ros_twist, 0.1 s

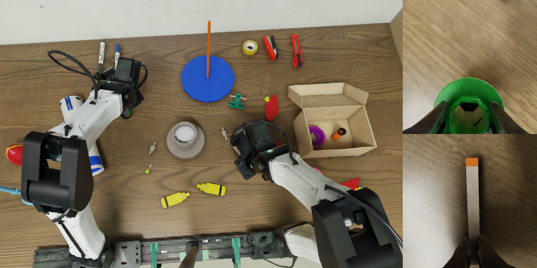R 248 -176 15, 23 13 -96, 50 -87 0, 7. L 460 206 71, 42 29 -86, 56 -83 0, 30. Camera 54 -25 835, 34 -2 -94, -7 -100 0

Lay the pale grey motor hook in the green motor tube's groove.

right_twist: {linear: {x: 0.055, y: 0.017, z: 0.108}, angular: {x: 0.05, y: -0.23, z: 0.00}}
right_gripper: {position: 0.000}
left_twist: {linear: {x: 0.055, y: -0.006, z: 0.176}, angular: {x: -0.10, y: -0.38, z: 0.03}}
left_gripper: {position: 0.000}
